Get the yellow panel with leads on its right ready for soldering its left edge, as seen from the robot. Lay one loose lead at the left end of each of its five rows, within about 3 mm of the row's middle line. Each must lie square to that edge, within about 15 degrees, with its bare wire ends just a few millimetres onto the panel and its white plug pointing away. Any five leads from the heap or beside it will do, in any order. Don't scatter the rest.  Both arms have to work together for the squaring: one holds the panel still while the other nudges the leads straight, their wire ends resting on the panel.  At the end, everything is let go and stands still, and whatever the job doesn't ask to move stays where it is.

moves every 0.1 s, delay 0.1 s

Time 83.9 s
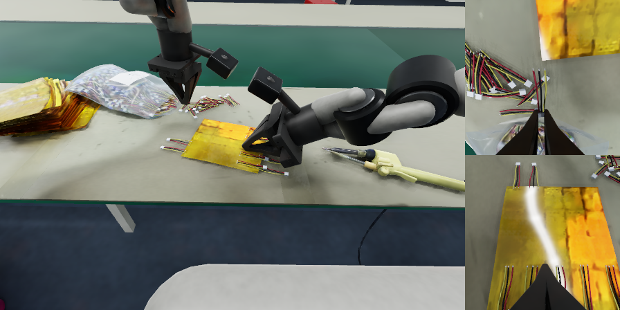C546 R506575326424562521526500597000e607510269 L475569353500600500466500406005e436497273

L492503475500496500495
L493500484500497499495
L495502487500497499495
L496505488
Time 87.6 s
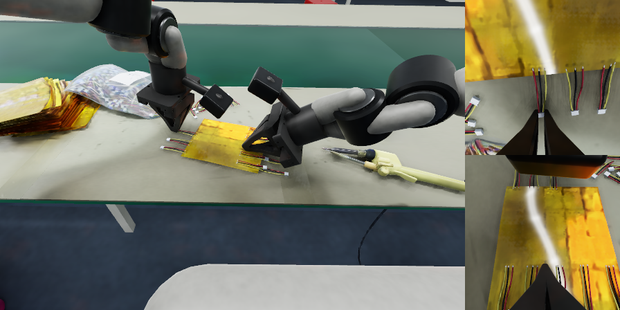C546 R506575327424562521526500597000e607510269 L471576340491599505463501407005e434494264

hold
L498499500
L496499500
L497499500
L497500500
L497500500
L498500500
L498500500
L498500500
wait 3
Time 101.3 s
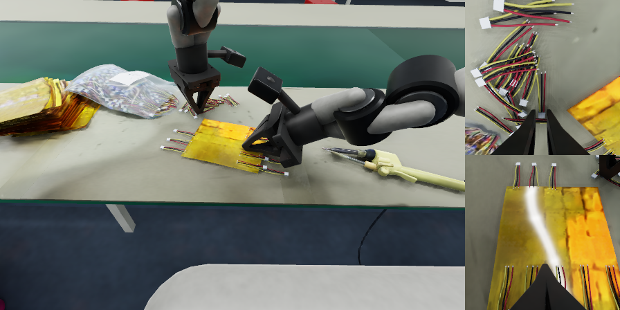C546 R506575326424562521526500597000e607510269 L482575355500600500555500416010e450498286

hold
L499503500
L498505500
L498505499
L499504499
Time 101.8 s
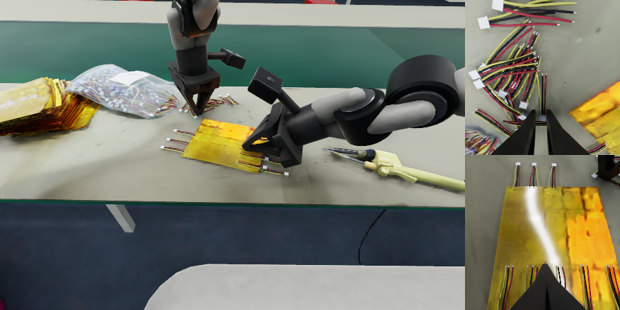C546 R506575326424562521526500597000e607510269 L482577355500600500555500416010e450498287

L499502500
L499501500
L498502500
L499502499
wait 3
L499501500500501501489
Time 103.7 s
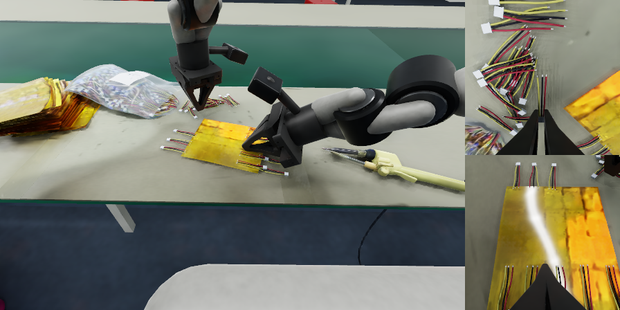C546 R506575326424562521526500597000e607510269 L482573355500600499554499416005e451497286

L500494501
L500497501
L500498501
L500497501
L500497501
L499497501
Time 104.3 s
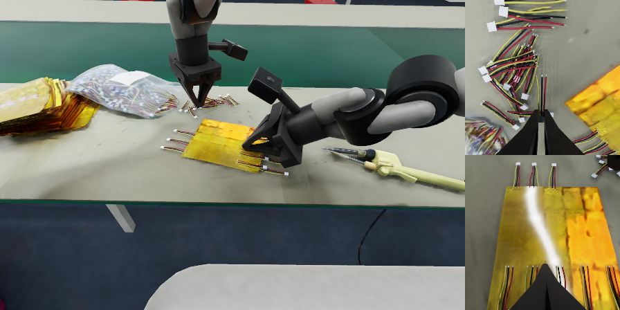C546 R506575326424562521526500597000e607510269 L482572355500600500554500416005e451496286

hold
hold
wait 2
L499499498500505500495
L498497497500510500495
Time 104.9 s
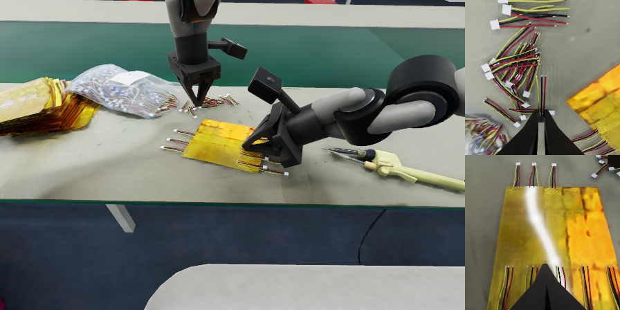C546 R506575326424562521526500597000e607510269 L482571356499600500553500415005e451495284

L496497493500516499495
L494497491500519499495
L492498490500520500495
L493498490501520500495
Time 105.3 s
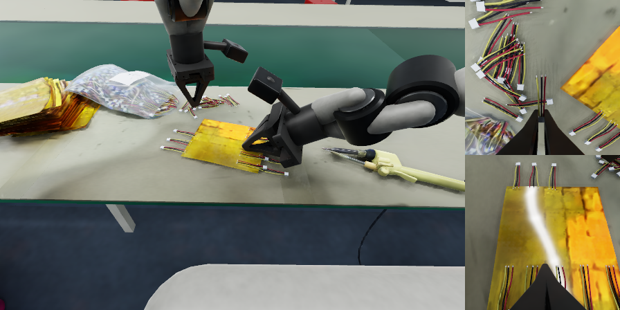C546 R506575326424562521526500597000e607510269 L480570353499600500531500405005e448493279

L494499489500520499495
L493499489500520499495
L492501490500520500495
L493502489500520500495
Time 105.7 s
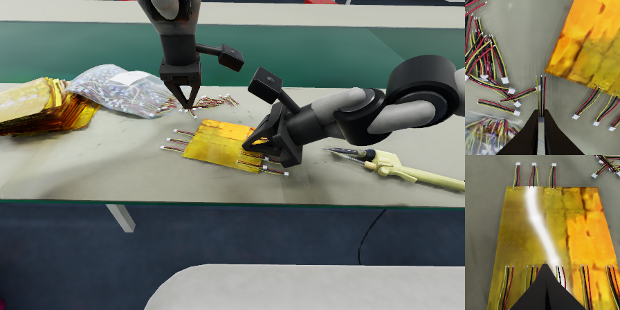C546 R506575326424562521526500597000e607510269 L477570350500600501503501400005e443491272

L495503490499518499495
L496504491499515499495
L497505492500513500495
L498507493499512500495e490506496
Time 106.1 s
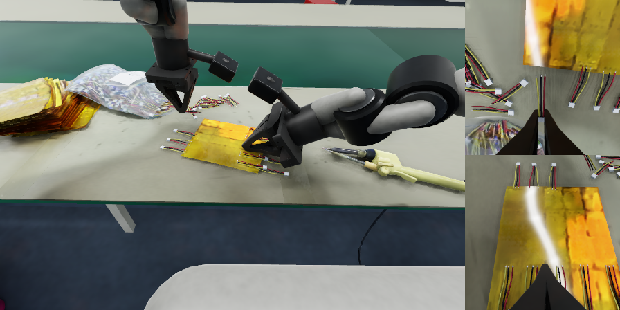C546 R506575326424562521526500597000e607510269 L475571347500600501481501402005e439492268

L499507495499512499495e490507498
L500509496499509499495
L502509496499505499495
L503506497499503499495
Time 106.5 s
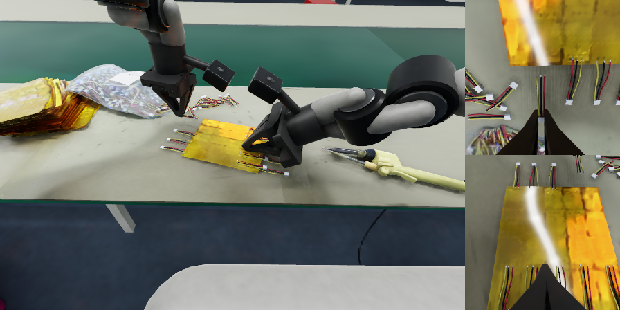C546 R506575326424562521526500597000e607510269 L474572346500600501470501405005e437493268

L502505498
L502503498
L502503498
L502503498
L502503498
L501502499
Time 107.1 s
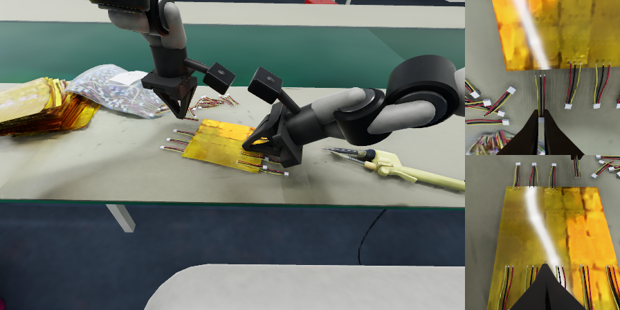C546 R506575326424562521526500597000e607510269 L474573346500600501469501405005e437493268

hold
hold
hold
L500503500501501502495
L500506499501502504495
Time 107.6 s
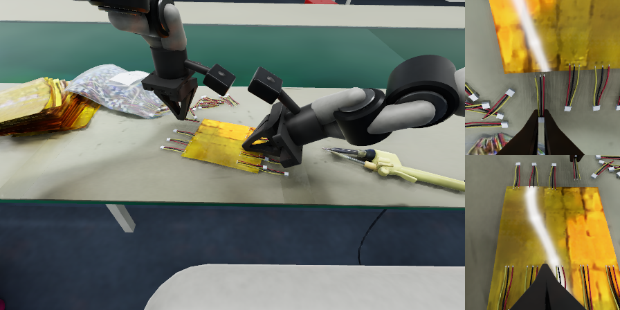C546 R506575326424562521526500597000e607510269 L474573346500600501468501405005e437494268

L501506499501502504495
L502504500502502503495
L500502501502501503495
L499501500
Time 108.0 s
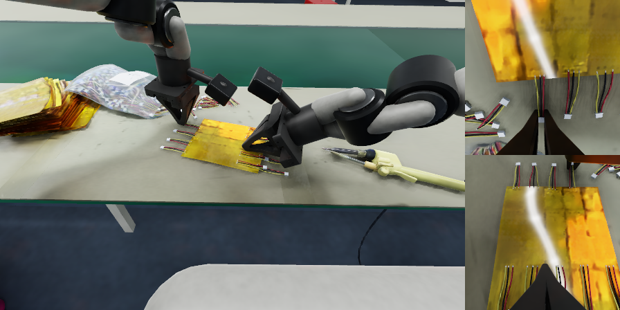C546 R506575326424562521526500597000e607510269 L474576345496600502465501406005e437494268

hold
hold
hold
hold
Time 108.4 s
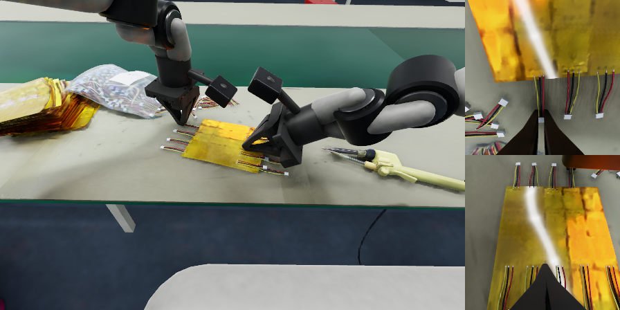C546 R506575326424562521526500597000e607510269 L474576345495600503465501406005e437493268

hold
hold
hold
L497501501500500501514
L495502501500500500506
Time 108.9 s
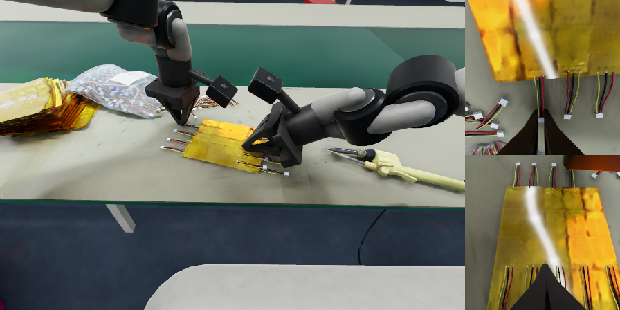C546 R506575326424562521526500597000e607510269 L474576345494600503465501406006e437493268

L493502500
L496500500
L498499499
L499499498
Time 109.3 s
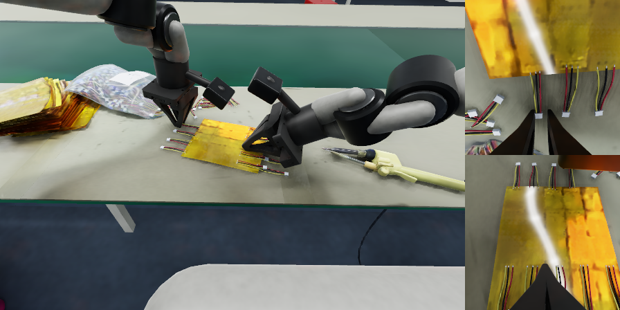C546 R506575326424562521526500597000e607510269 L473577345494600503465501406011e437493268

L499499497
L499500497
hold
hold
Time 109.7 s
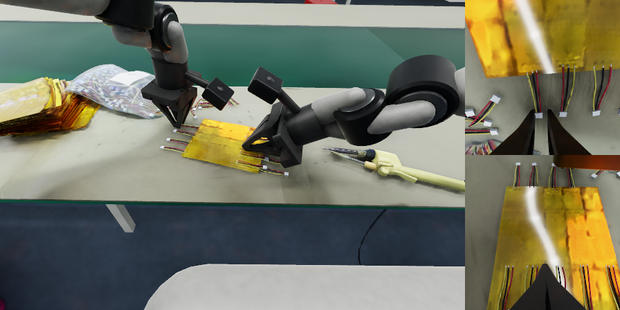C546 R506575326424562521526500597000e607510269 L472577344494600503465501406011e437493268

hold
L501500501
L502499503
L503496504500500500509
L502494503499500500509
L501490504499500500506
L500487505
L505487513
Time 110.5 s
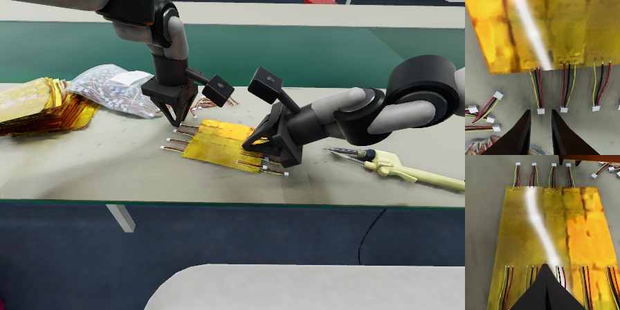C546 R506575326424562521526500597000e607510269 L472575345493600502465499406019e438493269

L510486522
L515491530500506498492
L516500531498511497492
L513503530497511498495
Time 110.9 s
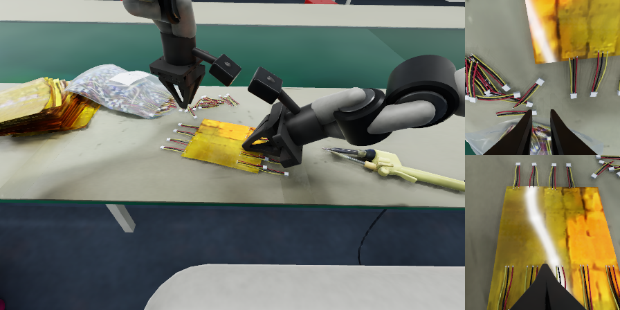C546 R506575326424562521526500597000e607510269 L477570356496600503458501409011e441495275

L509503519498507499500
L508502515499506499500
L508501515499506498500
L507500517499506498500
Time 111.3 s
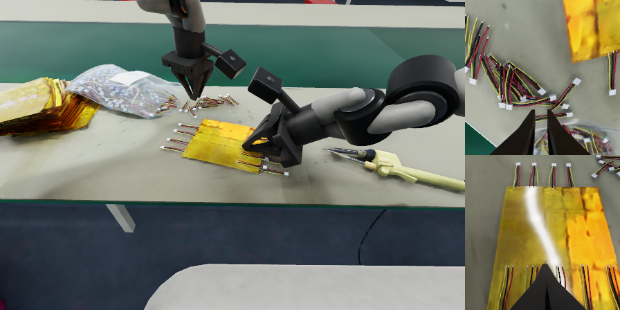C546 R506575326424562521526500597000e607510269 L480570364498600502450501414011e443498282

L505502512498505499500
L504501510499504499500
L503500507
L503500506499502500500
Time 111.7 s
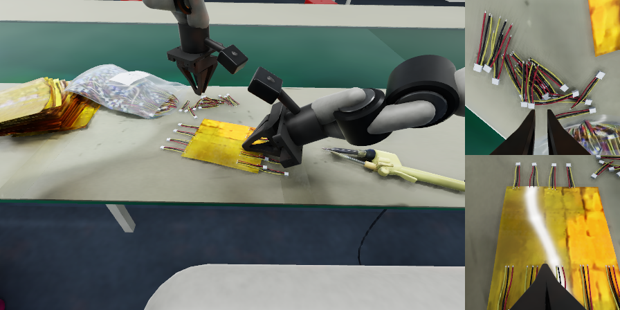C546 R506575326424562521526500597000e607510269 L482571367500600501445501417011e445501286

L503500507
L504500508499502499500
L504500508500503499500
L502500506
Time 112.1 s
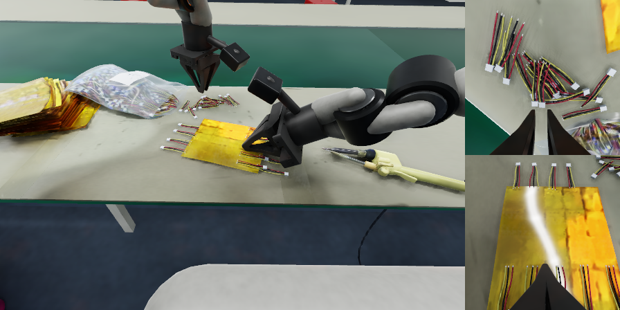C546 R506575326424562521526500597000e607510269 L483571370500600501442501418011e446502288

L501500503
hold
hold
hold
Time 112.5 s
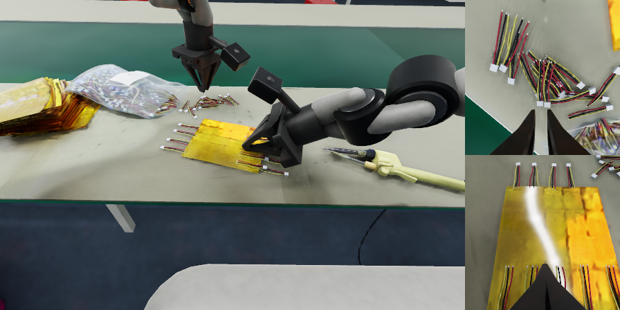C546 R506575326424562521526500597000e607510269 L484571371500600501442501419011e447503289

hold
hold
hold
L498501501
L497502502
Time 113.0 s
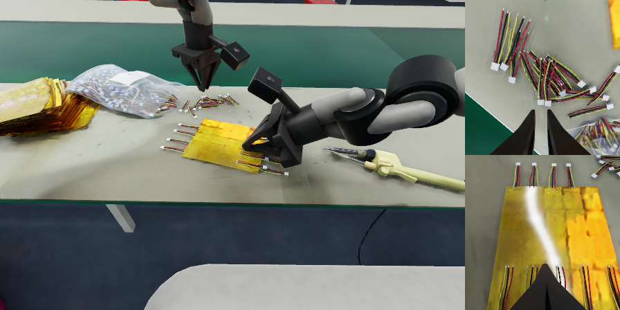C546 R506575326424562521526500597000e607510269 L483571371500600501442501419011e447503289

L495503503
L495504503
L497505502
L500507501
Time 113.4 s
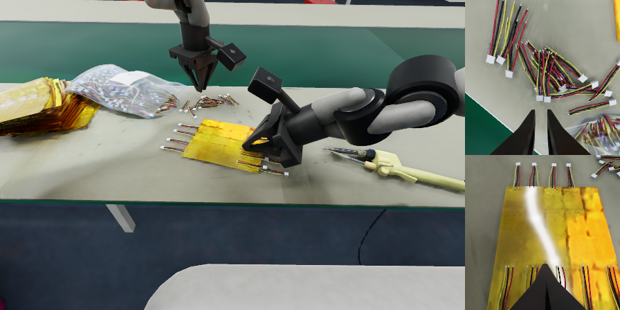C546 R506575326424562521526500597000e607510269 L481572372500600500442500419011e447504290

L501508501
L500506501
L499505501
L499506501
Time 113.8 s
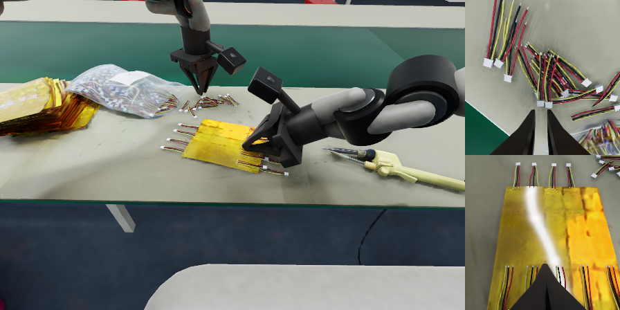C546 R506575326424562521526500597000e607510269 L482574372500600500441501419011e446505290

L499505501
L499504500
hold
hold
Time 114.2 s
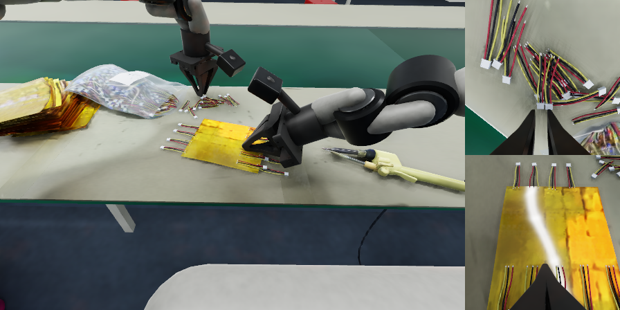C546 R506575326424562521526500597000e607510269 L482575372500600500441501419011e446505290

hold
hold
hold
hold
hold
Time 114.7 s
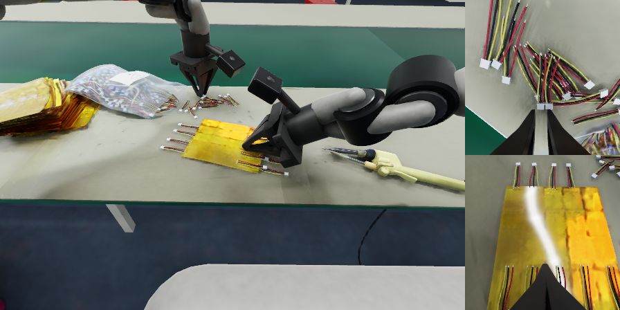C546 R506575326424562521526500597000e607510269 L482576372500600501442501419011e446505290

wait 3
L500501500
L499502501
L501501499
L505501496
L505500496
L506499496
L503498499
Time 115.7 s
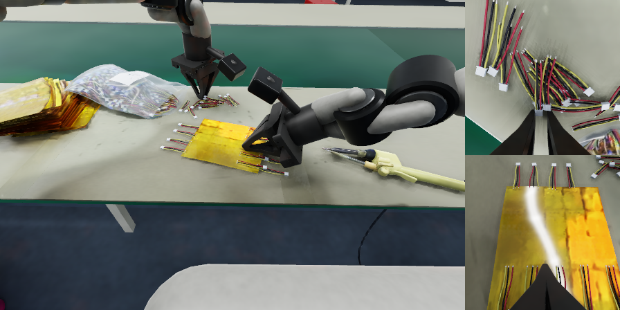C546 R506575326424562521526500597000e607510269 L482576372500600501441500419011e446505290

L503499499
L502500499499500499489
L501500499499500499489
L501499499499500499495
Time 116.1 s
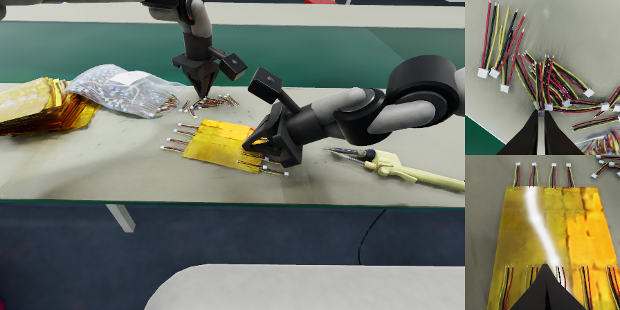C546 R506575326424562521526500597000e607510269 L483576371500600501441500419005e446505290

L502499499500500499495
L501500499500500500495
L500496500
L500493501
L496488503
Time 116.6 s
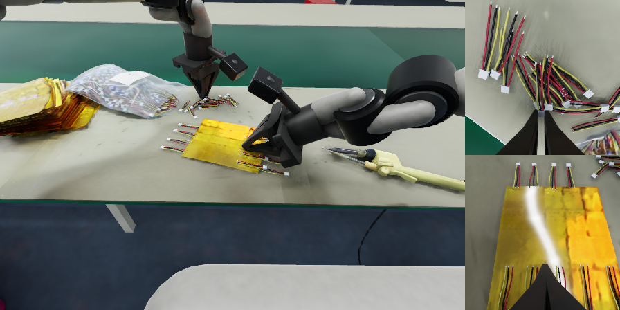C546 R506575326424562521526500597000e607510269 L483576371500600500441500419005e447504290

L495484504
L494483505
L495485504
L496491502
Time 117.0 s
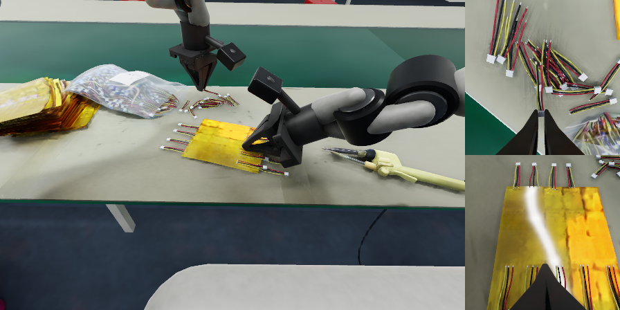C546 R506575326424562521526500597000e607510269 L481571373500600500441500419005e447504290

L498496501
hold
hold
L496500488500496500495
L492500477500492500495
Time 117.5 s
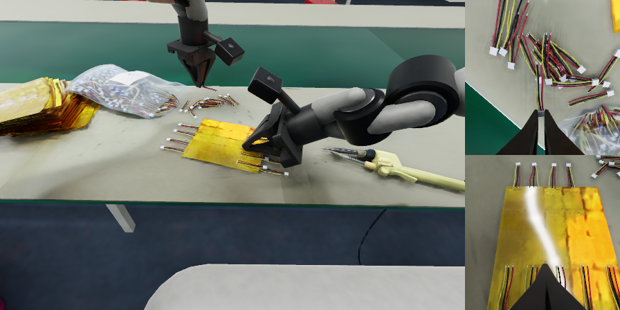C546 R506575326424562521526500597000e607510269 L481570371500600500443500418005e446502288

L488500469500490500495
L488498471501490500495
L489498475501491500495
L492498483501493500495
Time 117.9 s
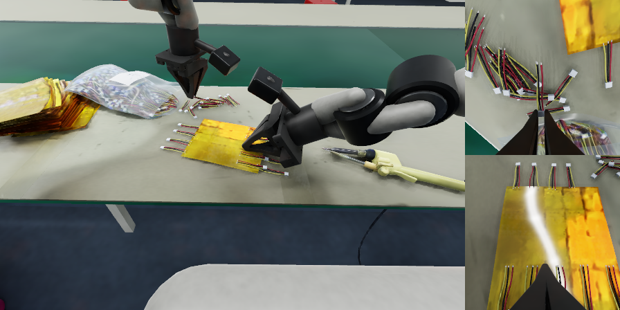C546 R506575326424562521526500597000e607510269 L477570359500600499454499411005e441498279

L494500487501494500495
L495503488501495500495
L496504489501496500495
L496502491501496500495
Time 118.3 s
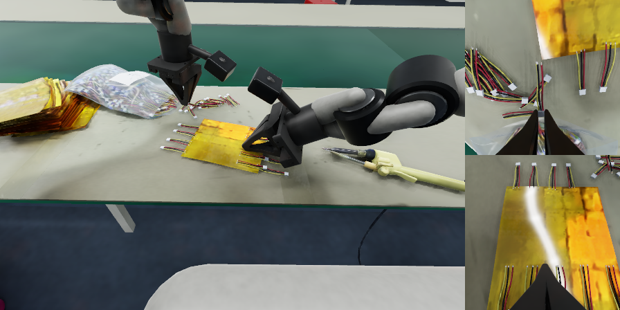C546 R506575326424562521526500597000e607510269 L475571354500600500460500409005e439496274

L497502493501497500495
L498501494
L498504496500498500495
L499506498
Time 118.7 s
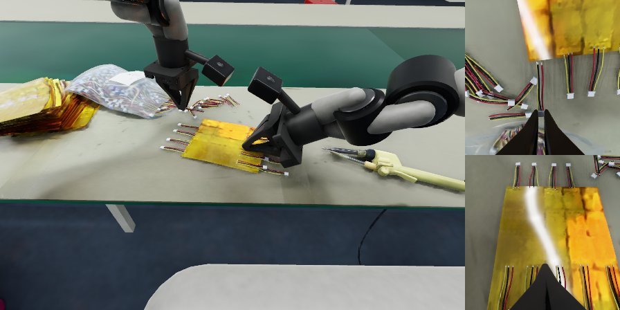C546 R506575326424562521526500597000e607510269 L474572352500600500462500407005e438495272

L499507499
L500506499
L500504499
L500503499
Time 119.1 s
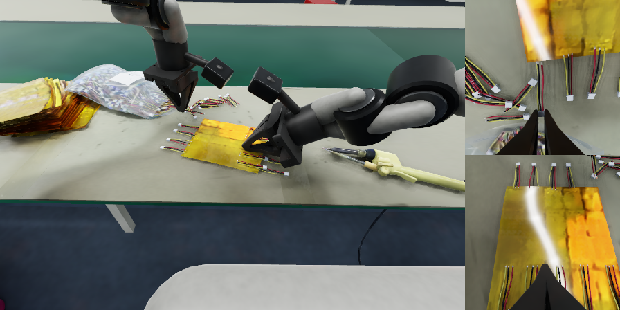C546 R506575326424562521526500597000e607510269 L474573352500600500463500407005e438495272

L500502499
hold
L500502500
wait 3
L499503500501498502495
L499506500502497505495
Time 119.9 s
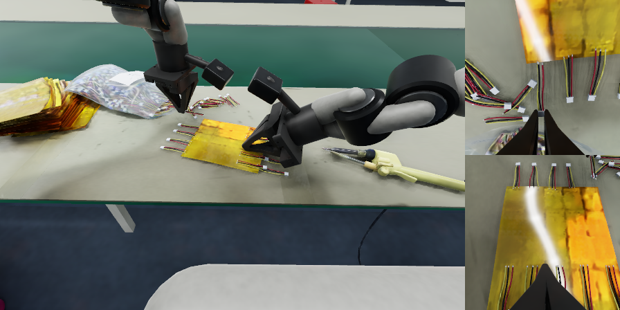C546 R506575326424562521526500597000e607510269 L473574352499600501465500406005e438495272

L499506500502498506495
L502502502503500505495
L500500503503500504495
L500500501502500503495
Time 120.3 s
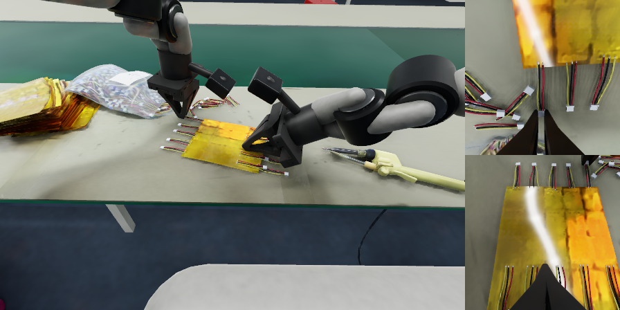C546 R506575326424562521526500597000e607510269 L473576351494600502467500405005e439495273

hold
hold
hold
hold
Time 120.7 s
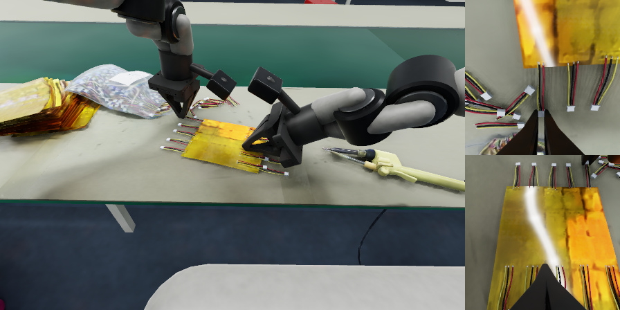C546 R506575326424562521526500597000e607510269 L473576351492600503467501405005e440495273

hold
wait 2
L502501499500500500514
L505502498500500500506
L505502498
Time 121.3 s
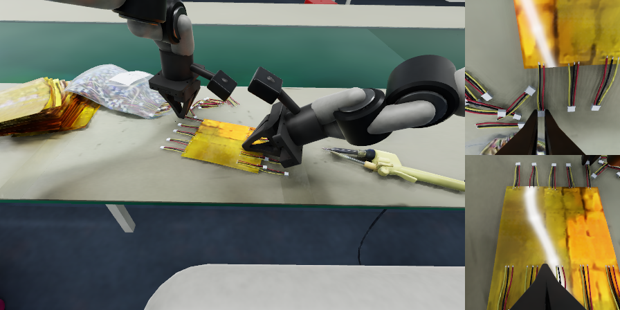C546 R506575326424562521526500597000e607510269 L474577351491600504467501406013e440494273

L502500498
L500500497
L499500497
L499500496
